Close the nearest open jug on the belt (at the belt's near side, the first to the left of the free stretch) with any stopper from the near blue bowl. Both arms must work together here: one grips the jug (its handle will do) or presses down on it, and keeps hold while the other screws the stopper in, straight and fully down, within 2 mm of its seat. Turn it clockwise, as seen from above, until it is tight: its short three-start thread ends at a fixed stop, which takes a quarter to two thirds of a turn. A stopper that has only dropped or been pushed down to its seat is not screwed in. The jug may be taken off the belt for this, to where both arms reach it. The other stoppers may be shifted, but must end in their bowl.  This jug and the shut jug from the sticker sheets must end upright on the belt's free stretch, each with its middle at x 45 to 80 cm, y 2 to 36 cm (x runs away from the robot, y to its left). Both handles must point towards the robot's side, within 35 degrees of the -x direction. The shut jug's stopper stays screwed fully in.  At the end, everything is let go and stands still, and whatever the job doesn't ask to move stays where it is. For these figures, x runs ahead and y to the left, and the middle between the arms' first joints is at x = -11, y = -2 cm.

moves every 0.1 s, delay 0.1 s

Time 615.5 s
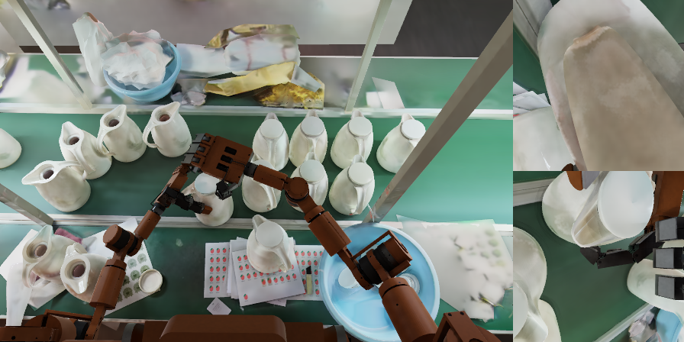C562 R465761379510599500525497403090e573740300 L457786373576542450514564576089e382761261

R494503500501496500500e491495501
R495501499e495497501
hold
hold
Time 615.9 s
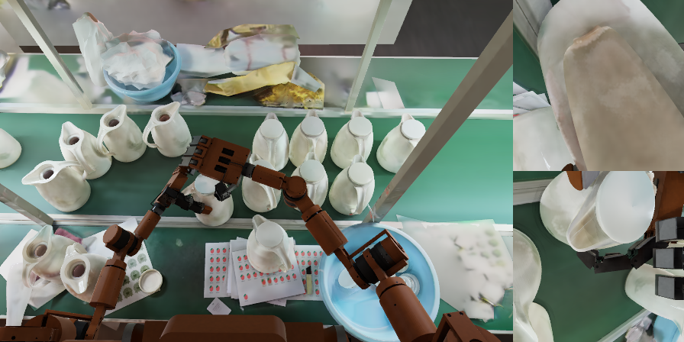C562 R463763378510599500529498404090e570739300 L457786373576542450514564576089e382761261

hold
hold
R500500501500500500491
R500500502499500500491
R500500502499500501481
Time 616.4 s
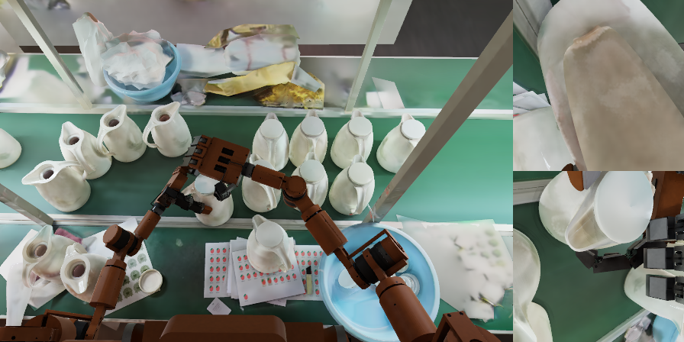C562 R463763379510599500529498404080e570739300 L457786373576542450514564576089e382761261

R499499502500500501481
R499499501500500500492
R500500501500500500486
hold
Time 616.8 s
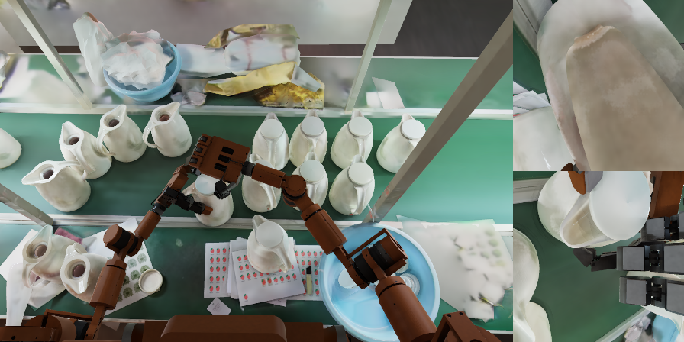C562 R463762379509600500529497404048e570738300 L458786373576542450515564576089e382761261

hold
hold
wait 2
R500500499500504499500
R500500499500508499500
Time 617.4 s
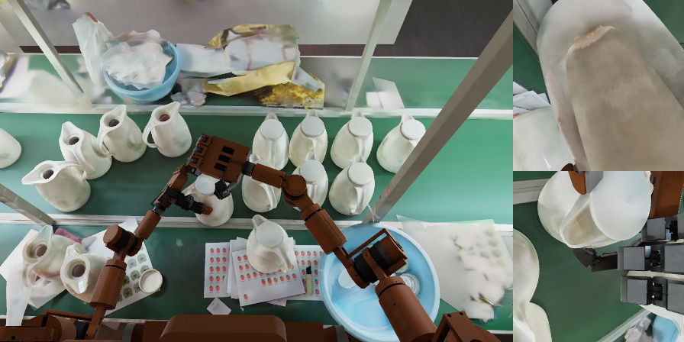C562 R463762379510600500528497404048e570738300 L458786373576542450515564576089e382761261

R501501498500514499500
R500500500500500500500
R500500500500500500500
R496494495497504502500
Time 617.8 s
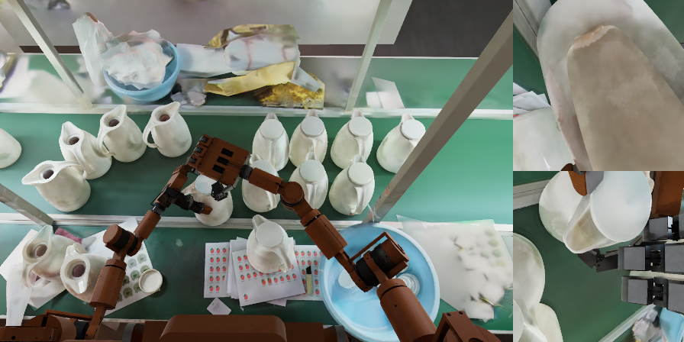C562 R462762379510599498520496402048e572741298 L457786373576542450515564576089e382761261

R500500500
hold
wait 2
R499500498500505500500
R499500497500510500500
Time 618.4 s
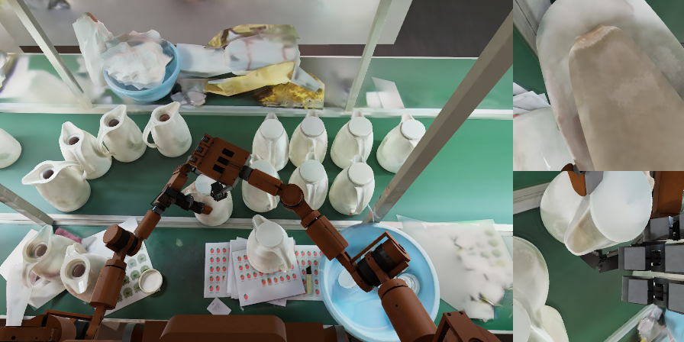C562 R462763378510599497516495401048e573741298 L458786373576542450514563576089e382761261

R501500499501511499500
R501500500502511499500
R502501501502511498500
R501500500501511498500
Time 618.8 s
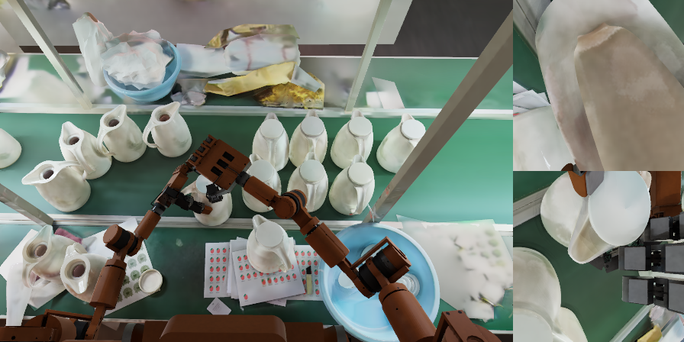C562 R462762377509599494500494400048e573745294 L458785373576542450515564576089e382761261

R499503498500506499500
hold
hold
hold
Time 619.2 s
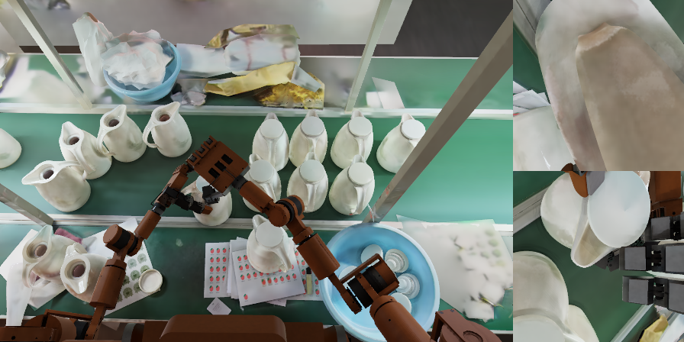C562 R461762376510599494493495400048e565748286 L458785373576542450515564576089e382761261

R501498499501499500540 L500500500500501500469
R502497499501499499540 L500500500500501500469
R505496500502498498515 L500501499500500500490
R505494498502497499500e514499510 L501500500500500500495
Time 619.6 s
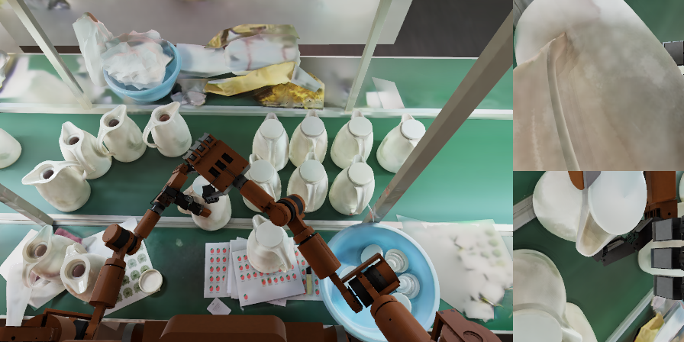C562 R462760376510599496494497400088e566748286 L457785373576542450515563576065e382761262

R503493498e509498508 L500501500500500500495
R501490501 L500501500500500500495
R500490501 L500500500500500500505
R500492500
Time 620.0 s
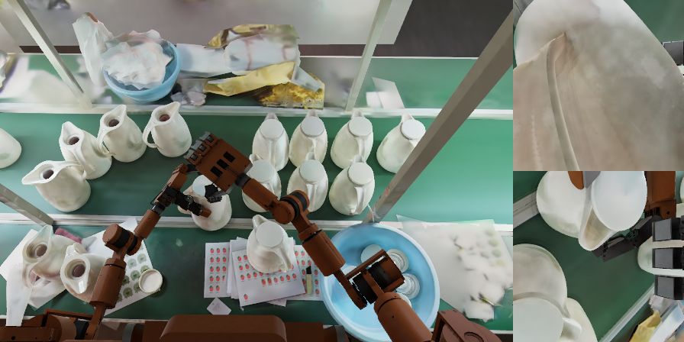C562 R464758376511599497496498400089e569747288 L457785373576542450515563576065e382761261

R500493499
R500495500
R500494500e503497506
R500494500e504497507
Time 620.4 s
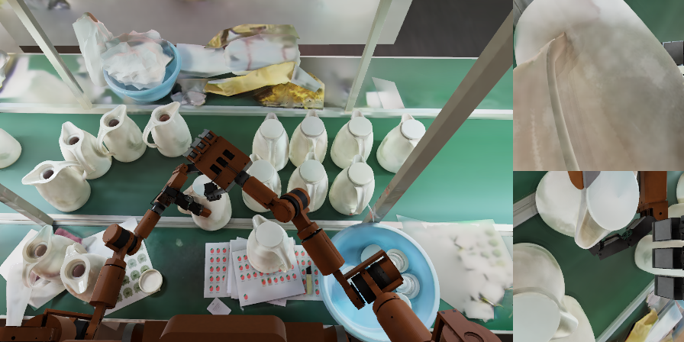C562 R463755376510599497496497400089e567747289 L457785373576542450515563576065e382761261

R501495501
R500496500
R500496500
R500496500
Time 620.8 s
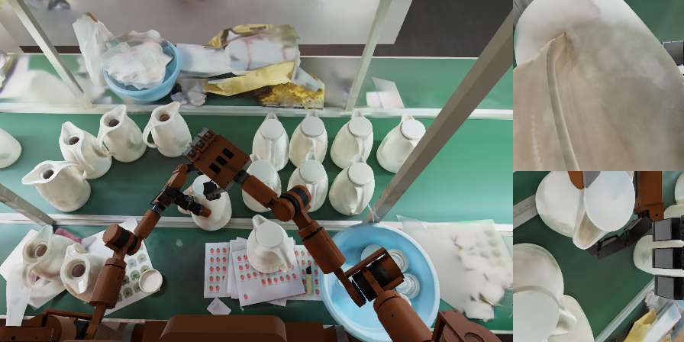C562 R463753376511599497496498400089e568746290 L457785373576542450515563576065e382761261

R500497500
R499497500e505497507
R500497500e506497508
R501497501
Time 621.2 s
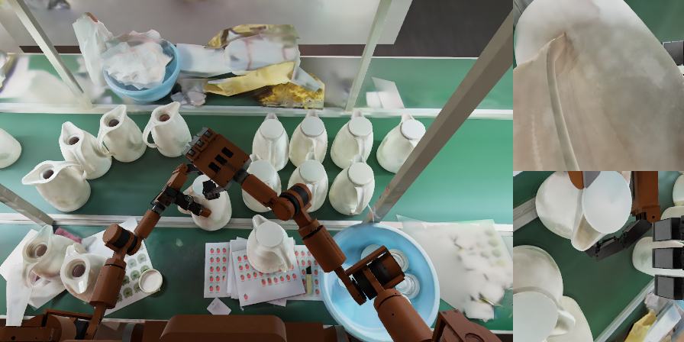C562 R463751375510599497496497400089e568745291 L457785373576542450515563576065e382761261

R500498500
R500498500
R500498500
R500497500
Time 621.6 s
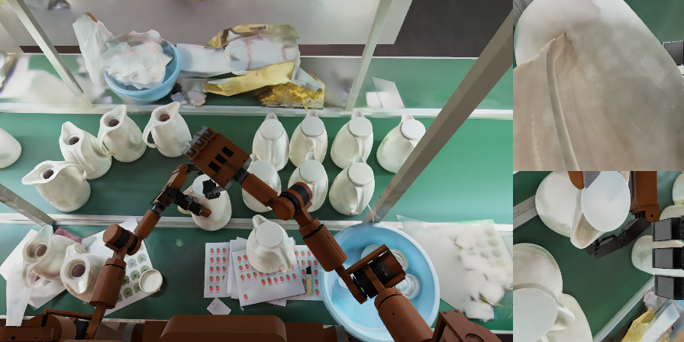C562 R463750376511599497496498400089e569745292 L457785373576542450515563576065e382761261

R500497500e504497506
R500498500e505497507
R500498501
R500498500
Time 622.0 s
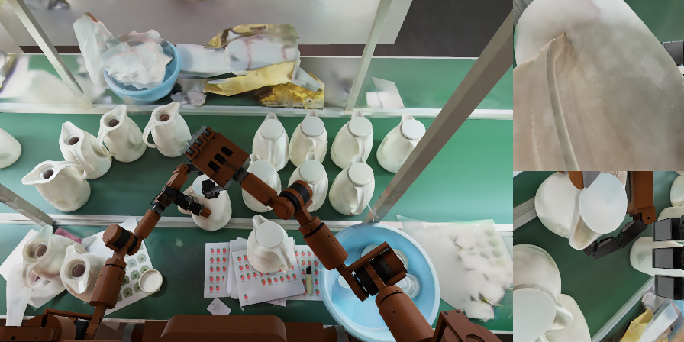C562 R463749375510599497496498400089e570744293 L457785373576542450515563576065e382761261

R500498500
hold
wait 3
R503501497499499500500e501501499
R510504489497498499500e504506493
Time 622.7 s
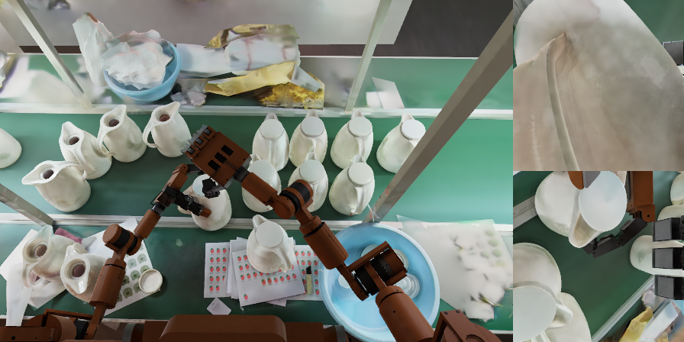C562 R463748376511599497496498400089e570745293 L457785373576542450515563576065e382761261

R520506480494495499500e506512486
R531508471493492499500e509517478
R539508463493490500500e513521472
R548505458496488500500e515522467
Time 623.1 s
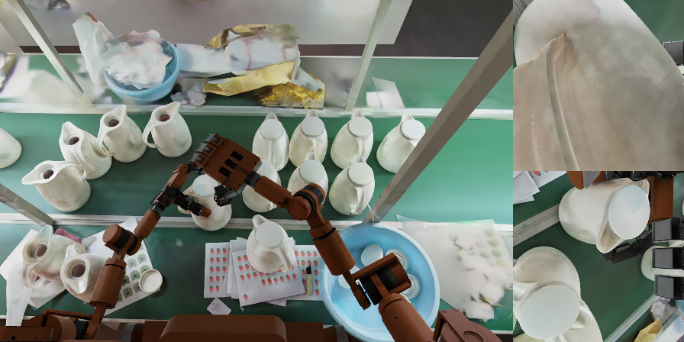C562 R473750367513599492505491401089e573749286 L457785373576542450515563576065e382761261

R553502456500486500500e516521464
R557500455505485501500e517519462
R556498458509486501500e516516462
R553498460511487500500e515513465
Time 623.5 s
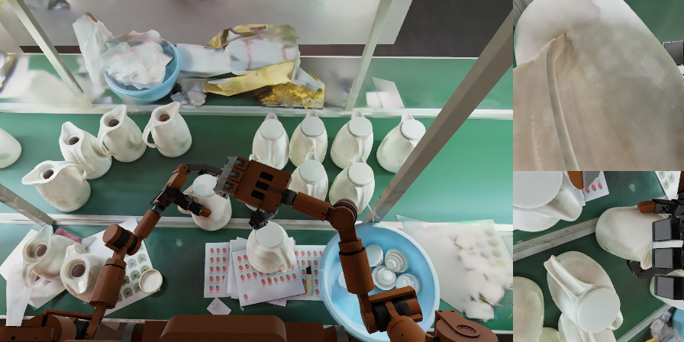C562 R496750349515599499525496403089e579757272 L457785373576542450515563576065e382761261

R545498466511489499500e513509470
R534498475509492499500e510506478
R520499484506495500500e507504485
R507500493e503502493
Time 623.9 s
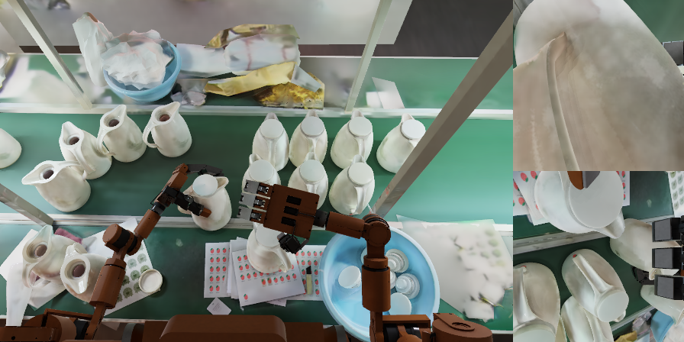C562 R512749336515598516539509408089e584761261 L457785373576542450515563576065e382761261

R502500498
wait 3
L501500500e500500500
L502497501501500499500e503500500
L504493503503499498500e508501500
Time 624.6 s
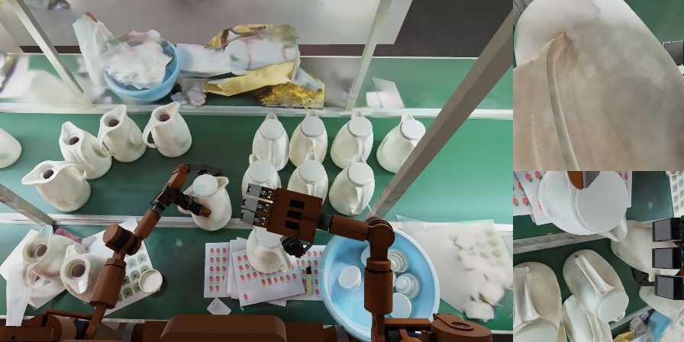C562 R514749335514597517540510409089e585761260 L457785373576542450515563576065e383761261

L505490505505497497500e511501499
L507486507506496496500e515502498
L506482509506494495500e518502498
L505477512507492494500e521501497
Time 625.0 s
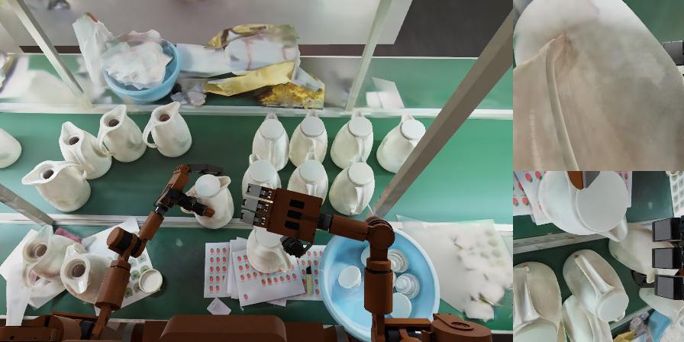C562 R514749335514597517540510409089e585761260 L460784375578545457512558581065e388762261

L502475514508491493500e524501498
L499475516509489493500e526500499
L494475519509486493500e527499498
L488475520508483493500e528498497
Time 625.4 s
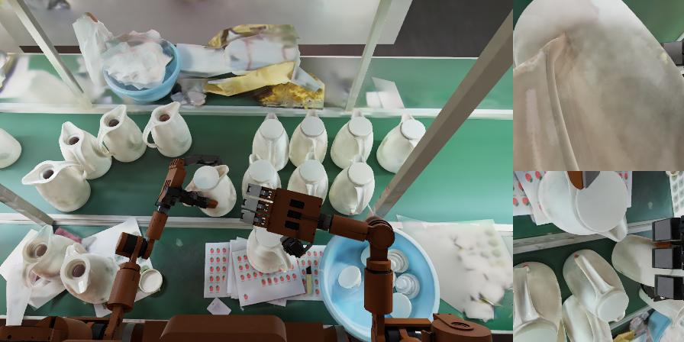C562 R514749335514597517540510409089e585761260 L460776381587544475502546589065e398762260

L482479520506481494500e528497497
L476483521505479494500e529496497
L470487520503478495500e529494499
L465492518501477495500e528494498
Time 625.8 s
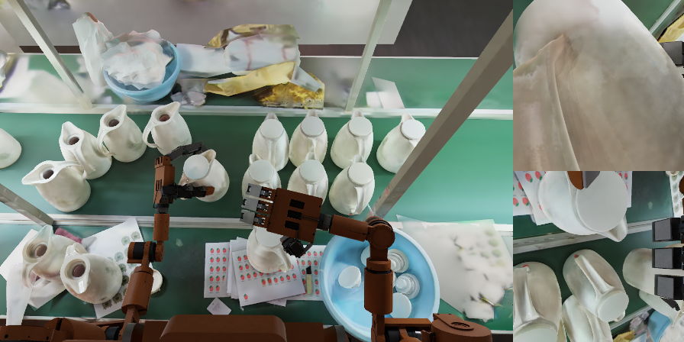C562 R514749335514597517540510409089e585761260 L452769391591540506477539589065e409760258

L462500514499476495500e526493499
L460507510497476496500e525492499
L459512506495477496500e524492498
L461516501493479496500e522492498
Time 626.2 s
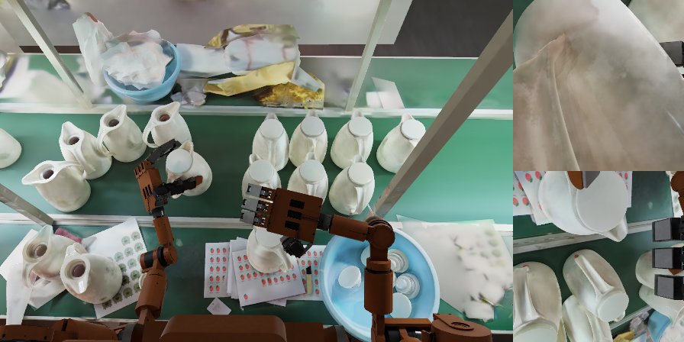C562 R514749335514597517540510409089e585761260 L436771396585538536449543575065e420757257

L464519497492480497500e520492498
L468521494492483497500e517492499
L473520492493485497500e514493500
L479517492494488498500e511494500
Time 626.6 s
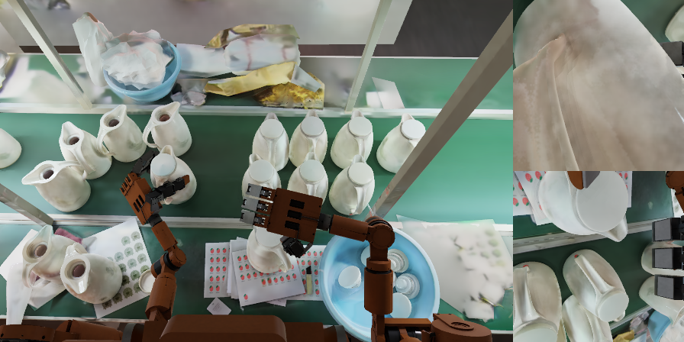C562 R514749335514597517540510409089e585761260 L420781395573542554432552551065e428754257

L486512494495492498500e509496500
L492507496497495498500e505497500
L497501498e502499500
L499498500
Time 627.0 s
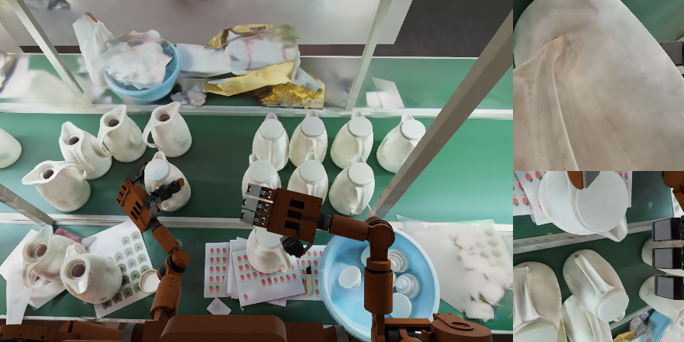C562 R514749335514597517540510409089e585761260 L415786393568545558428557540065e431753257

L499498500
hold
L500498500
L500498500
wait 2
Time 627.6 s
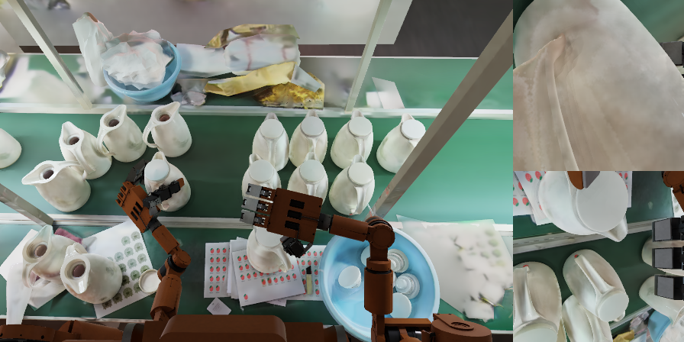C562 R514749335514597517540510409089e585761260 L415786393568545559428557540065e431753256

hold
L502499498500500500540
L505499495500500500540
L507499492500500501526
L509499490500500501513
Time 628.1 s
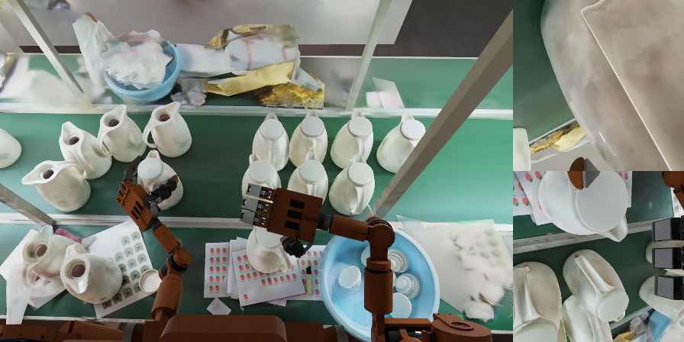C562 R514749335514597517540510409089e585761260 L416783392568543560428556541107e432752255

L507491491
L506483494
L504472495501502499500
L501479498
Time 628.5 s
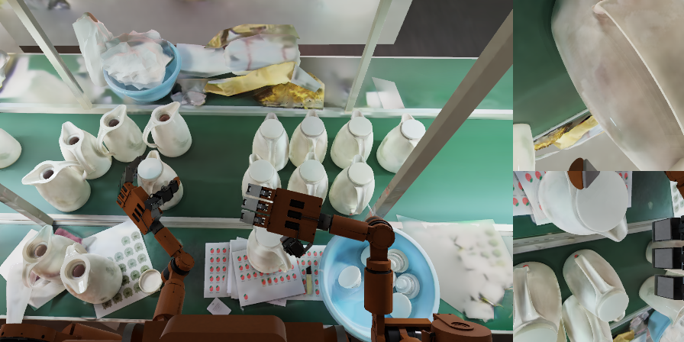C562 R514749335514597517540510409089e585761260 L419777389568543560428555542115e434752251

L501495499
L500503499
hold
hold
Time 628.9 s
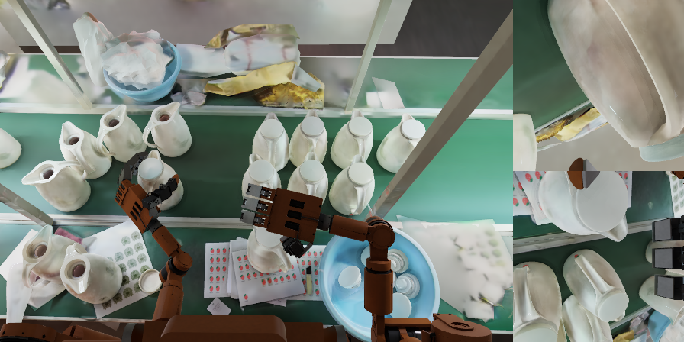C562 R514749335514597517540510409089e585761260 L420773388569541560429555544115e434752248

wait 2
L498496501501501499500e498501498
L495482503503505496500e493504493
L494465503505510493500e487508487
L498454500506513491500e482509483
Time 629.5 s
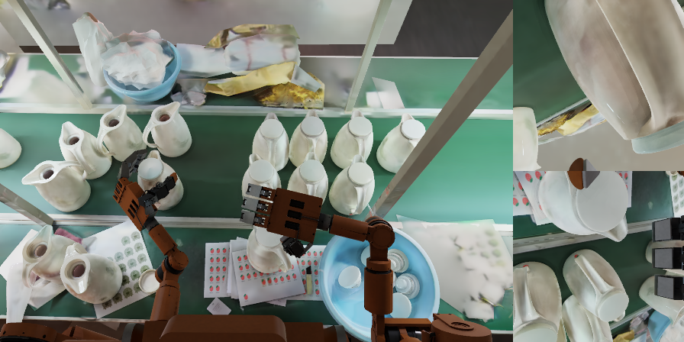C562 R514749335514597517540510409089e585761260 L418768389573537557434557548115e432753246

L505448495506515491500e482509482
L511451491506515492500e484507484
L511468492503511495500e489504489
L504488496501504499500e495502496
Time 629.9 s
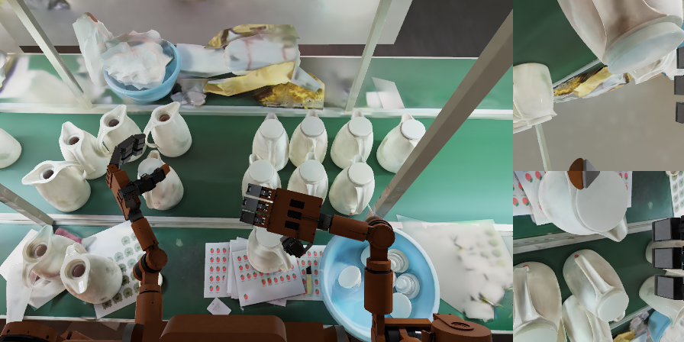C562 R514749335514597517540510409089e585761260 L420747387587522544452559565115e425756240

hold
hold
hold
hold
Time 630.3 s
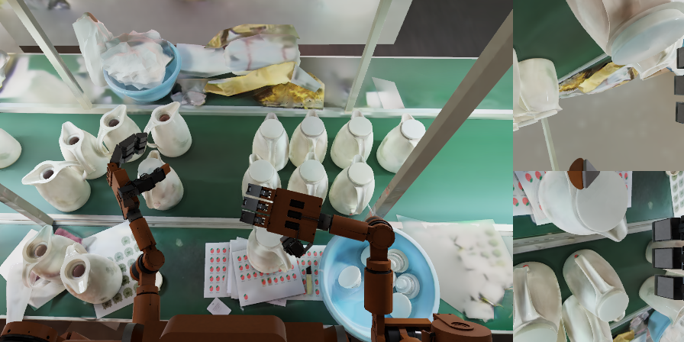C562 R514749335514597517540510409089e585762259 L421746387588522541454559566115e424757239

R501512499e501502491
R503533496e503505475
R503537493e504505472
R502521495e502502484
R500505498
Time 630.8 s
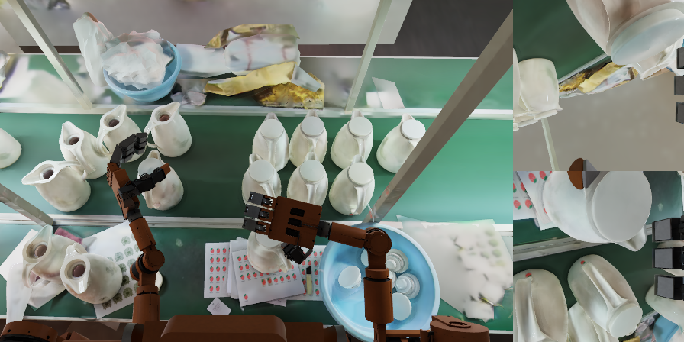C562 R515760333515597517540510409089e585763252 L421746387588522541454559566115e424757239

hold
hold
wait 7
R500500501500501500460
R499501501500501500460
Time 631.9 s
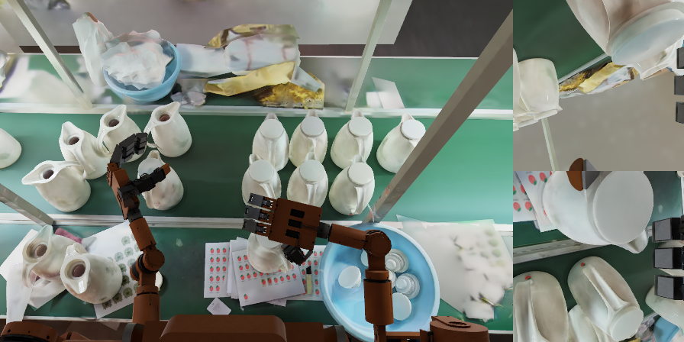C562 R515760333514597517540510409069e586763251 L421746387588522541454559566115e424757239

R499503502500500500496
R499502501500500500493
R499501501
R499501501
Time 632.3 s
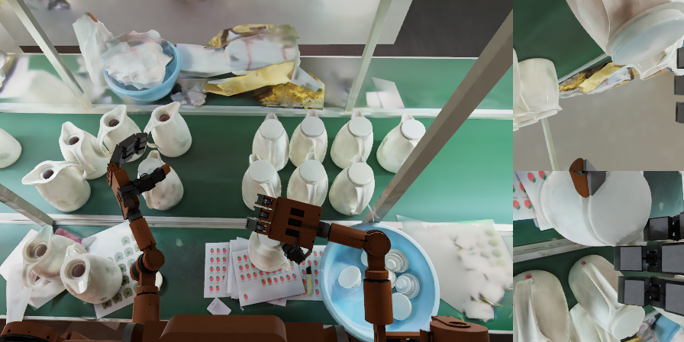C562 R515761333515597517539510409044e585763251 L421746387588522541454559566115e424757239

R499502501
R499501501
hold
hold
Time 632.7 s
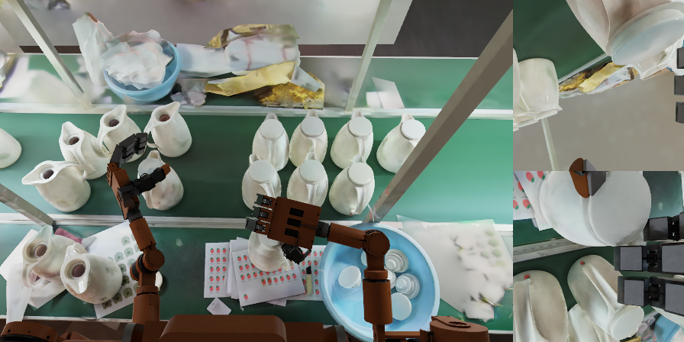C562 R514761334514597518539511409044e585763250 L421746387588522541454559566115e424757239

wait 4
R499500499500505500500
R499500498500510500500
R500495498500506500500
R500488500
R500476500
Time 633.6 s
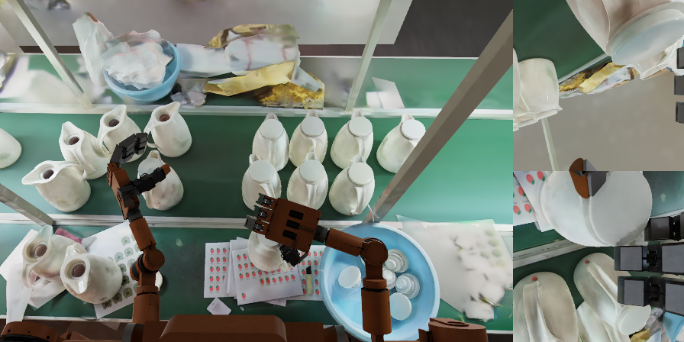C562 R514761333517597516532510406044e583763246 L421746387588522541454559566115e424757239

R500465500
R500478501
R500493502
hold
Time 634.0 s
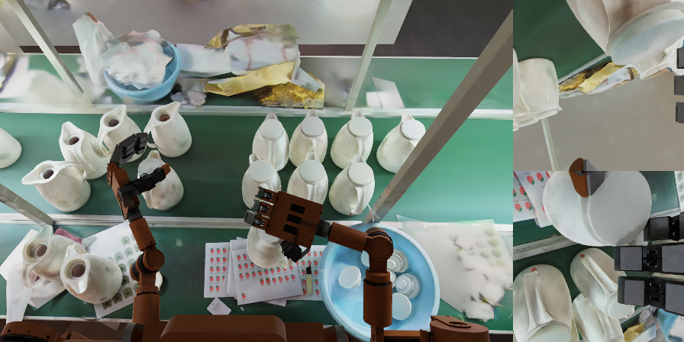C562 R514751333517597517532511406044e583763252 L421746387588522541454559566115e424757239

hold
hold
hold
R497499503499501501500e499500502
R489497512499502503500e495499508
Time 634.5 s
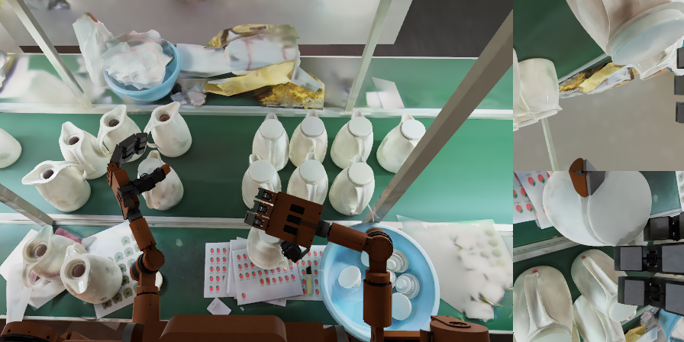C562 R514752333517597516532510406044e582762253 L421746387588522541454559566115e424757239

R478494525499502505500e490497517
R467492536498503507500e486494525
R459493543497505507500e483492530
R451494548497506506500e480488534
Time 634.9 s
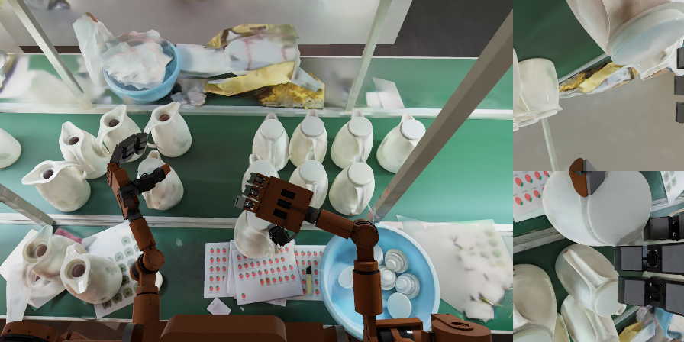C562 R503750345510599512527509404044e578760260 L421746387588522541454559566115e424757239

R447496550497506505500e478485537
R445498550497506503500e477481538
R446503548498507500500e476478537
R451506545499508497500e477477534
